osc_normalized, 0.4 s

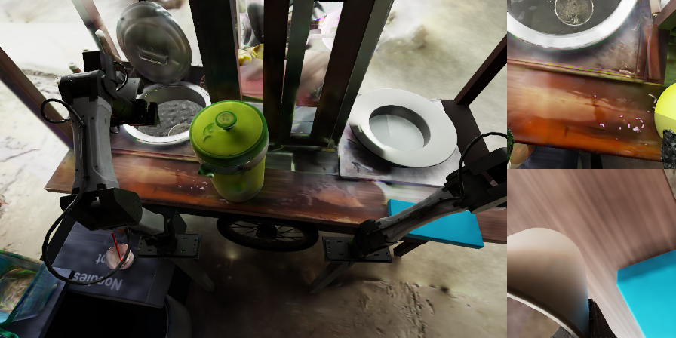R 127 -746 95, 13 -11 -99, -77 62 -17, 5. L 274 356 312, 49 0 -87, 0 -100 0, 94. Camera -251 -3 855, 55 4 -83, 3 -100 -3

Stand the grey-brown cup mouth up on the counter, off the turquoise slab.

[0.056, -0.147, -0.081, 0.001, 0.009, -0.159, 1.00, 0.000, 0.000, 0.000, 0.000, 0.000, 0.000, -1.00]
